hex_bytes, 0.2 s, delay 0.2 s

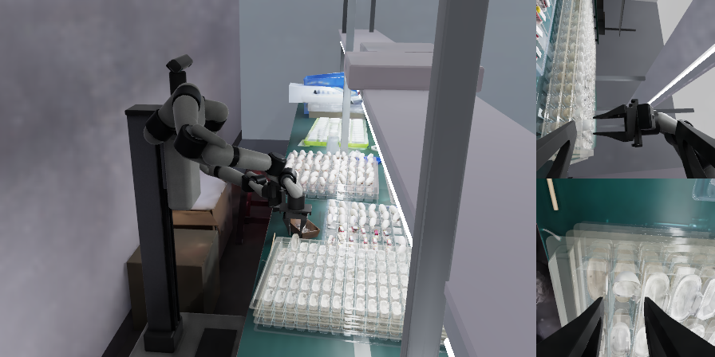R 88 732 1488, -2 100 -2, 99 1 -11, 31. L 81 702 1721, 64 -13 -76, -4 -99 13, 79. Camera 859, 0 34 94, 100 0 0

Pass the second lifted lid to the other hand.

7FB7FF8027F4811846A4F7E58078157ED80A7DA1C3
